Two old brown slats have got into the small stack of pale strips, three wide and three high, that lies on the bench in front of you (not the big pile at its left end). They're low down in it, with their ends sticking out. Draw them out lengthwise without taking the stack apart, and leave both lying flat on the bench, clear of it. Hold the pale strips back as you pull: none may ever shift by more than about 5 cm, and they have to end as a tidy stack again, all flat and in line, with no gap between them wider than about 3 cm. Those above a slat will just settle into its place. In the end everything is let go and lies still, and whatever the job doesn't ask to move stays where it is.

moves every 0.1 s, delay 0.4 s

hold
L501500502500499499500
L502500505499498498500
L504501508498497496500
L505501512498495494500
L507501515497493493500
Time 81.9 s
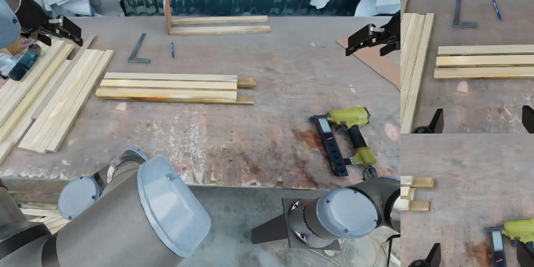C558 R603590365501589546600501495087 L399583375501587550600502495088

L509502519496492491500
L512502523495490490500
L514504527494489489500
L518505531494487488500
L521507534493486488500
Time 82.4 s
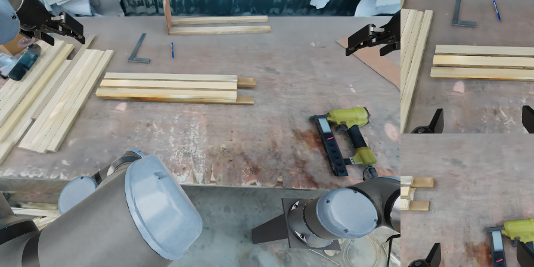C558 R603590365501589546600501495087 L400584378503587549600497499088

L525509537492485487500
L529512540491484487500
L534515543489483487500
L539518545488481487500
L545521547488480487500
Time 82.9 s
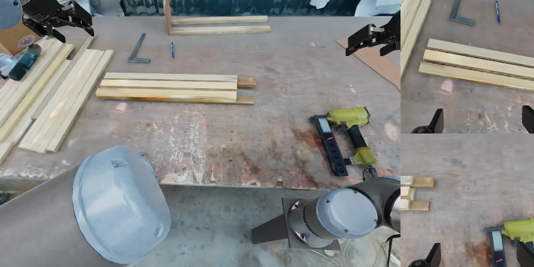C558 R603590365501589546600501495087 L405585386508590544598485511088

L551524548487479488500
L557527548487478489500
L563531548486478490500
L570535547486477491500
L576539545485477492500
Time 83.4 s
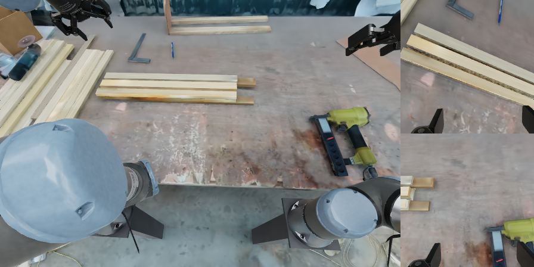C558 R603590365501589546600501495087 L415590398514593535592475531088

L582542542485476494500
L587546538485476495500
L592549534486476496500
L596552529487476498500
L599555523487476499500
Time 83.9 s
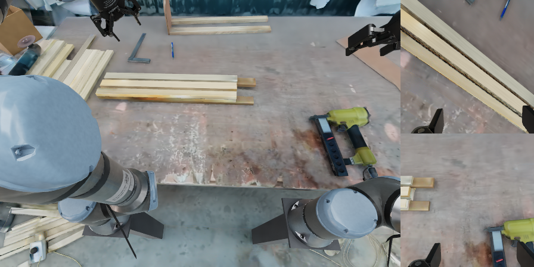C558 R603590365501589546600501495087 L434599412516595525578472555088

L601557517488476500500
L603559511488476501500
L604561505489477502500
L603562499490477503500
L602562494491478503500
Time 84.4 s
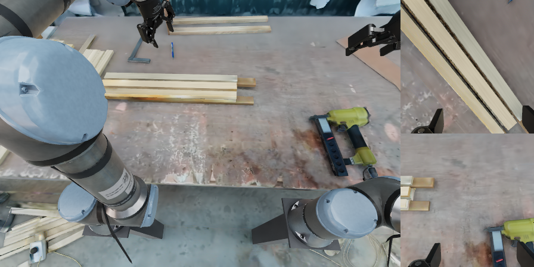C558 R603590365501589546600501495087 L461614422515598515561479577088

L599562489492479504500
L595561484493480504500
L591560480494481505500
L585558477495482505500
L579555474496483505500
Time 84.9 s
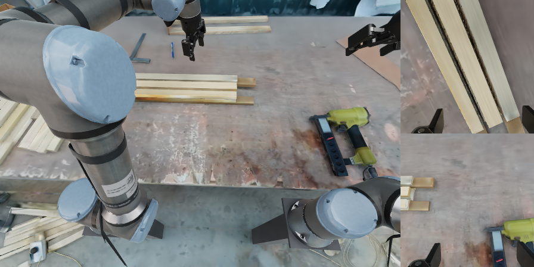C558 R603590365501589546600501495087 L492632424511599506541490591088

L572552473497484505500
L565547473498486504500
L558543474498487504500
L550537476499489503500
L541532479499491503500
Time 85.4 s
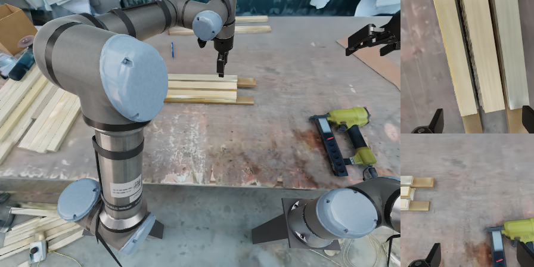C558 R603590365501589546600501495087 L518649418505600501522497597088

L532525483500493502500
L523518488500495502500
L515512493500497501500
L509507496
L505504498
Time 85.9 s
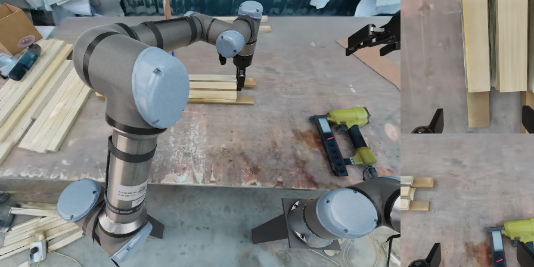C558 R603590365501589546600501495087 L535662410501600500509500600088

L503502499
L502501500
hold
hold
R499501501
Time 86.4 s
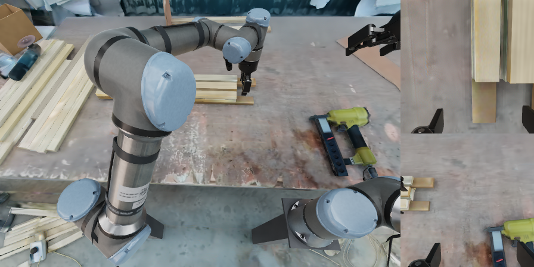C558 R603590365501589546600501495087 L539665407500600500506500600088

R495504505499497500500
R490510512498492499500
R483517520496487499500
R476526528495481499500
R470534535493476499500
R465542541493472499500
R461550546493467500500
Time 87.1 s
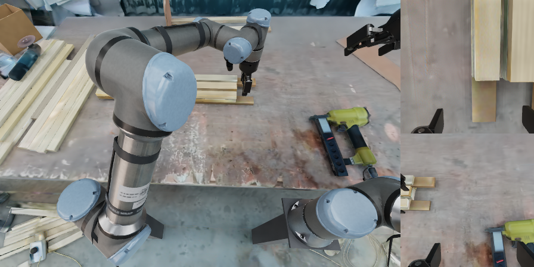C558 R602591366500589545600501498087 L540665407500600500506500600088

R458557550493464501500
R456564552494460502500
R455570552495458504500
R455576551496456505500
R457580549498455507500
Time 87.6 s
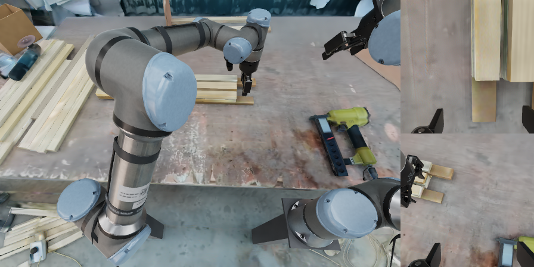C558 R593601377491592538597500523087 L540665407500600500506500600088

R459584546500455509500
R461585542502456510500
R464586538505457512500
R467585532506459513500
R471582527508461513500
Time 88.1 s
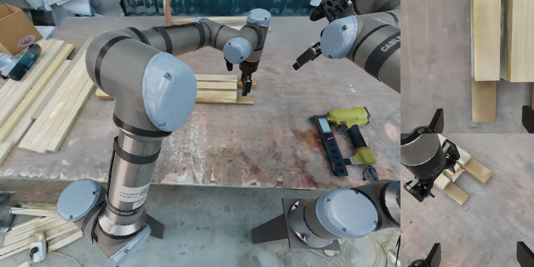C558 R579621393473593525578506562087 L540665407500600500506500600088

R475578522509464514500
R478573517510468514500
R482567513510472513500
R485559509510476512500
R488550506509480511500
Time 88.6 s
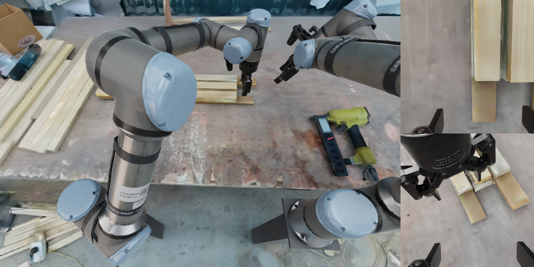C558 R568646404454588513543510590087 L539666407500600500506500600088

R491540503507484509500
R494529502505488507500
R496519501503493504500
R498511500502496502500
R499506501
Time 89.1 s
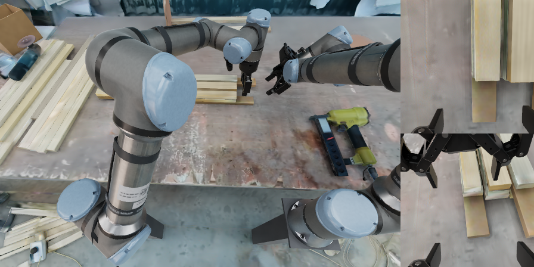C558 R563665408440580506514504599087 L539665407500600500506500600088

R499503501
hold
hold
hold
hold
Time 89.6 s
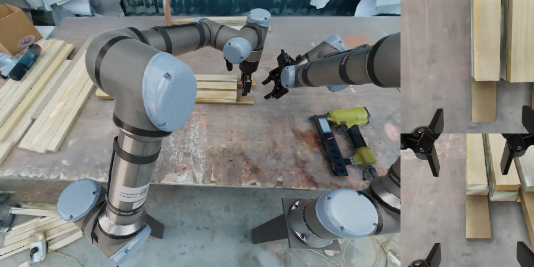C558 R562671409436577504506500600087 L539665407500600500506500600088

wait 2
R497504500500500500481 L499504501500500500460
R493509501500500500481 L498508502500500500460
R490514502500500500481 L498512503500500500460
R488517503 L497516504
R486519503500500500495 L497519505500500500460
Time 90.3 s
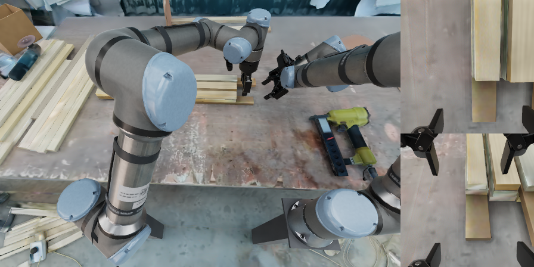C558 R562672409436577504506500600087 L539665407500600500506500600088

R486519503 L497520505500500500460
R486519503 L497519505500500500460
R487518503 L497518504500500500460
R489516503 L498516503499501501462
R490515502500500500494 L498517502499501501476
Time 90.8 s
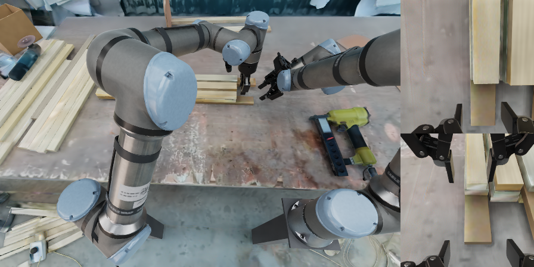C558 R559675409436577504506500600068 L539668408500600500506500600048

R491513502500500500494 L498517502499501501490
R491512501500500500494 L499517501500500500493
R492511501 L499516501
R492510501 L499516500
R493509500 L499515500
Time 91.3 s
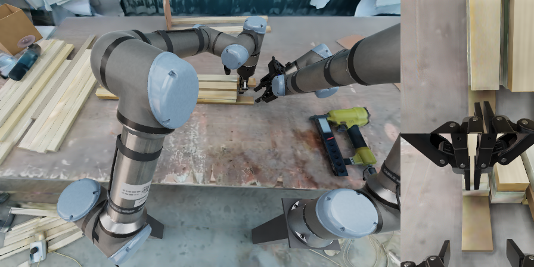C558 R555681410436577504506500600068 L538672409500600500506500600005

R494508500 L499514500
R494507500 L499513500
R495507500 L499512500
R495506500 L499511500
R496506500 L499510500
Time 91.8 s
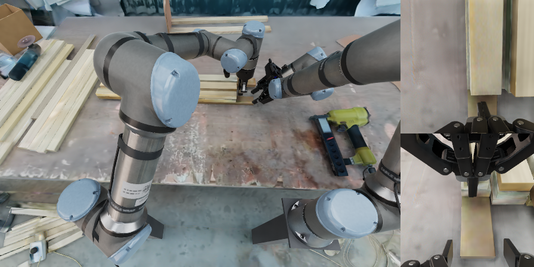C558 R553684411436577504506500600062 L538676410500600500506500600001

R496505500 L499510500
R497504500 L499509500
R497504500 L499509500
R498504500 L500508500
R498504501 L500508500
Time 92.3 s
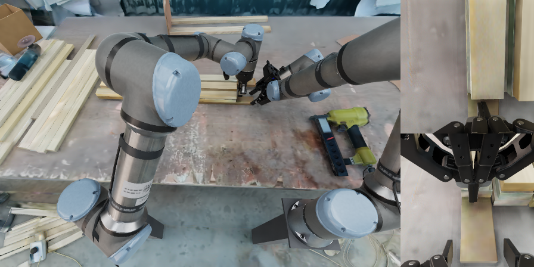C558 R551686411436577504506500600062 L538679410500600500506500600001

R498504501 L500508500
R498503501 L499508500
R497503501 L499508500
R497503501 L499508500
R497503501 L499507500
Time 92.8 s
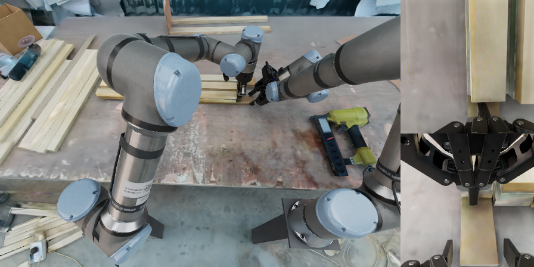C558 R550687411436577504506500600062 L538680410500600500506500600001

R498502500500500500464 L500506500
R499500500500500500464 L500505500
R500499500500500500460 L500505500
R500499500500500500460 L500504500
R500499500500500500460 L500503500
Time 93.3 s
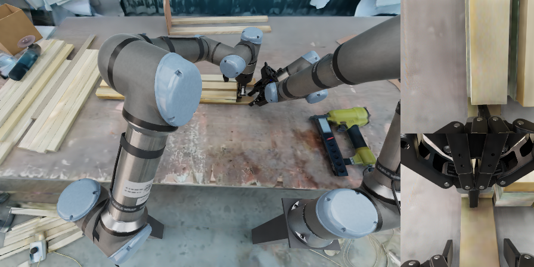C558 R549688411436577504506500600062 L538681410500600500506500600001

R500499500500500500460
R500499500500500500460
R500499500500500500460
hold
hold
